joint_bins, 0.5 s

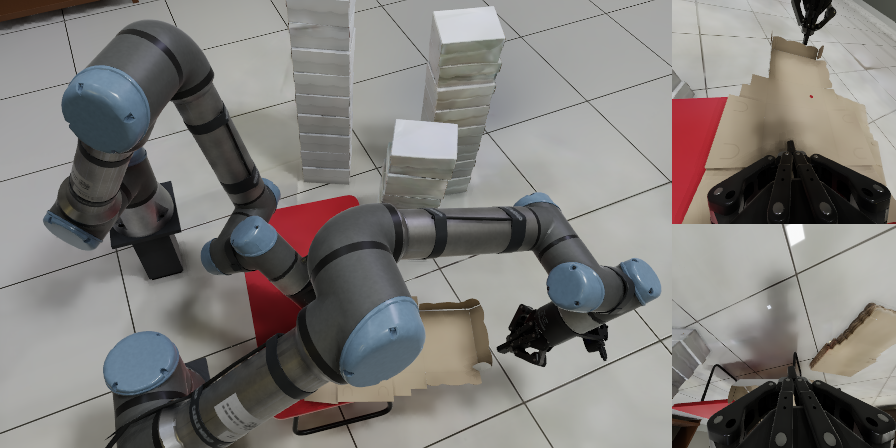R joints -90 -142 -57 -102 99 14, 658 -344 28, -50 16 -85, -29 -96 0, 1. L joints -127 -120 -134 21 90 -25, 374 -195 17, 49 -37 -79, -28 -92 26, 0. Camera 189 -703 1088, 18 57 -80, 95 -31 0

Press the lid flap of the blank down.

129 142 112 131 129 129 1 128 128 128 128 128 128 0
